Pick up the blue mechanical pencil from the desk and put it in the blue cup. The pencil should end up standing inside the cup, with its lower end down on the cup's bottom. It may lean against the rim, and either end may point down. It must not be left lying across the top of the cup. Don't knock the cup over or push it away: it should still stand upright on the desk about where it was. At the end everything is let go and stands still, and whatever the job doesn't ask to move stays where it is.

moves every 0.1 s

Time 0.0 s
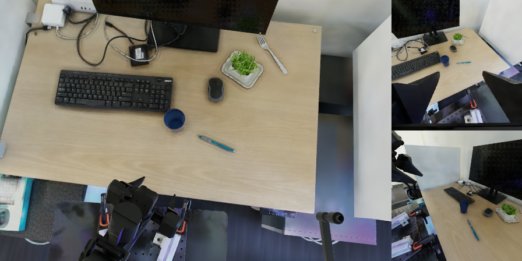C577 R476700259538565566587500450085

R506502507499503503493
R511504515499507505493
R520509527498513509492
R526514536497516511500
R530524543496519512489
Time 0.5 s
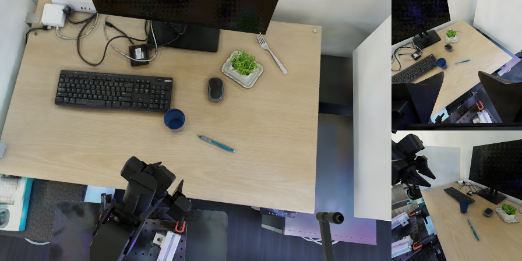C577 R485706270541573555575508434069

R531531546496521512500
R530538545496521511489
R528541542497521509500
R524547538497519507489
R522550536497519506500
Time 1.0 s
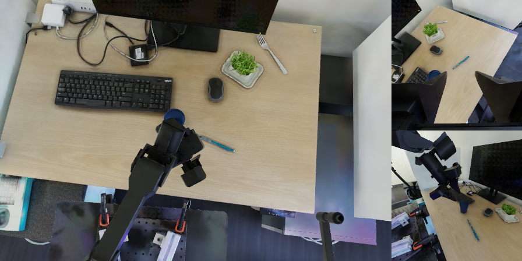C577 R499727291545583534545511412052

R520554532497518504490
R519556528498517503500
R516558523499515502489
R515561520498514502500
R512554516499511501495
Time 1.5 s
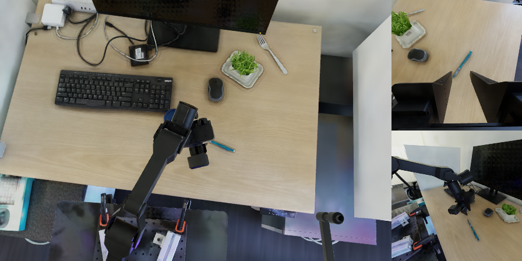C577 R507757302549586516519508402036

R510547511499508501500
R507534506500504500500
R506523504
R503511502
R500502502
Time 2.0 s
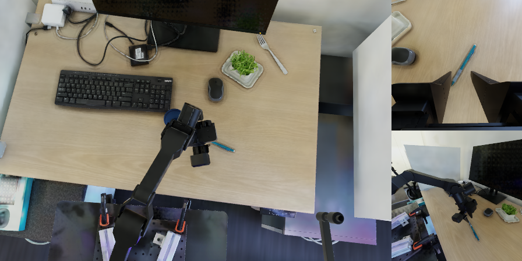C577 R510771304549586513513508401037

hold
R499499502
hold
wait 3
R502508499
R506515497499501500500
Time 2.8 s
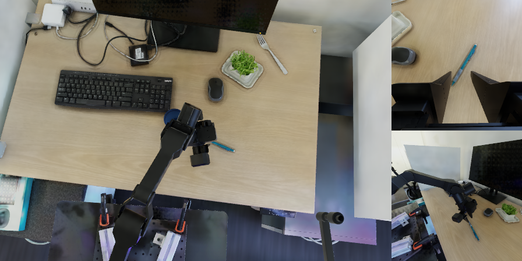C577 R510772304550586514514508401037

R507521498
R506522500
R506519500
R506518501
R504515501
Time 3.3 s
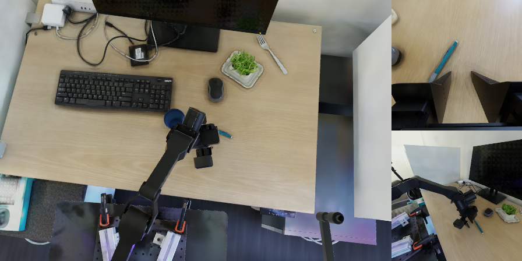C577 R513781304550586512513507401037

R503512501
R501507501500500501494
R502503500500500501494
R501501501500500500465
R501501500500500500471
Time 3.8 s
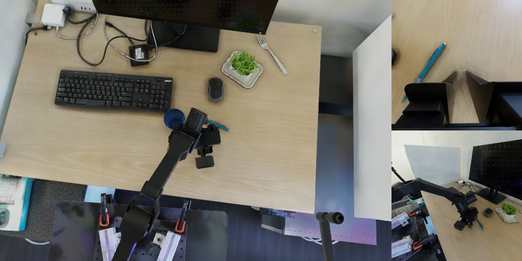C577 R514784304549586512513507401008

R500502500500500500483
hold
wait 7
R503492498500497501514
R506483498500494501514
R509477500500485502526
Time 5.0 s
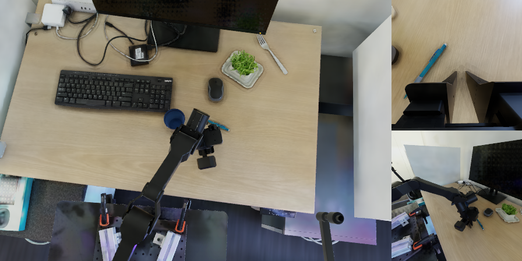C577 R515781303547587515519507402018

R511474501500478502511
R509480504501472502521
R507485507502469501512
R505489510503468499521
R504490511504467497511
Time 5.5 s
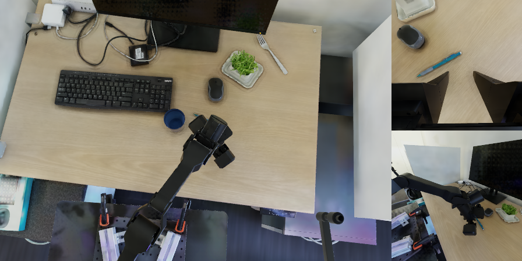C577 R519774307530588537564511424052

R504492511506468494520
R504493510507468493512
R504494510508469491521
R503494510508470489512
R501497509508474489510
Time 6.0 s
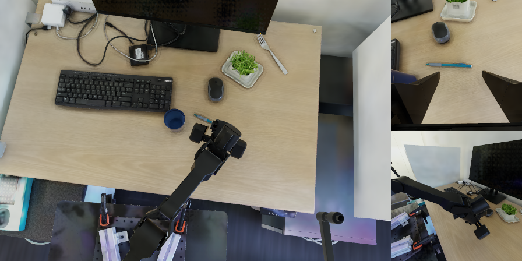C577 R521772312513579560595508469084

R501498508507478490500
R502500506506484493500
R502502505504489495500
R502501503502495498500
R501499501
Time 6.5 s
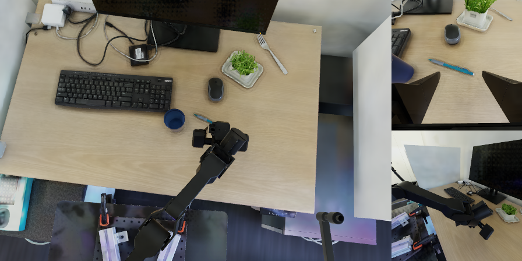C577 R521774314506573568600502490084

R501497500
R501498499
R502497500
R501497501
R502497500
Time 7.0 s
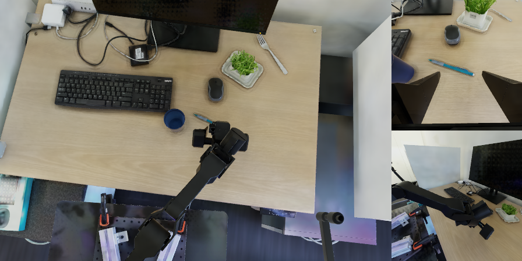C577 R521773314506573568600502490084

hold
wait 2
R501506502
R501513505501499499500
R503518507
R503522508501499498500
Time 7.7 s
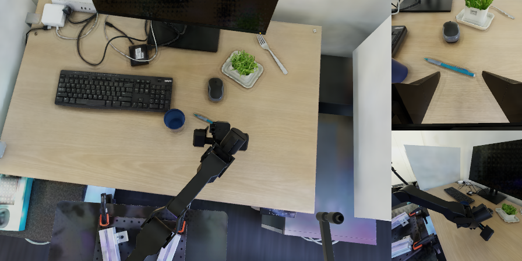C577 R522778316506572569600501491084

R502521507
R501516506
R501510504
R500505503
R500503500
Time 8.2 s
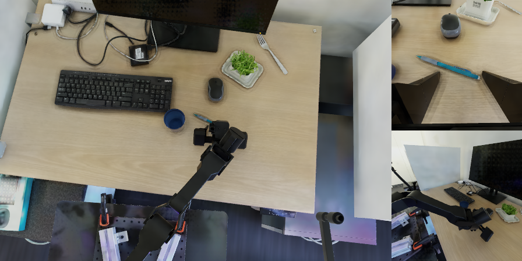C577 R522784318506572570600500491084

R498503498
R495502496498499501500
R493501494497498501500
R490503491496497500500
R489503489496496500500
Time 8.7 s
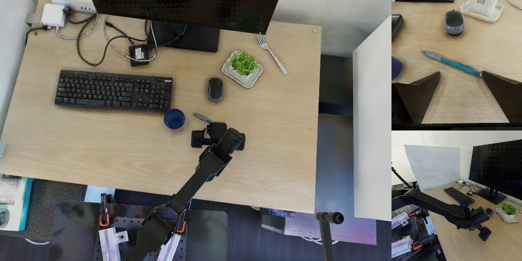C577 R519784316504574567600500494084

R487502487495495500491
R487502485494495500491
R487502485494495500485
R487502486494495500493
R486502487494494500485
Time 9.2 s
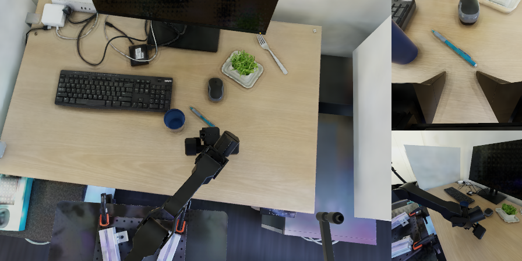C577 R512784309498580560600500503059

R486500488495494500493
R485503489496494500487
R486501492497495500500
R490501495498497500492
R493501497499498500500
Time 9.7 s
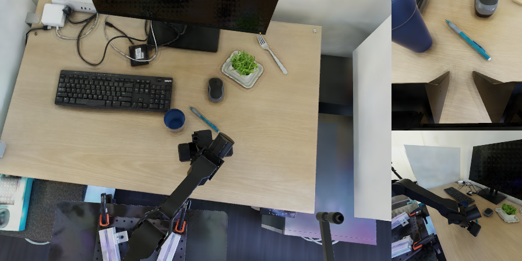C577 R506784305494583555599500511043

R497501499
hold
hold
hold
R505496502501502500509
R510490506504505501509
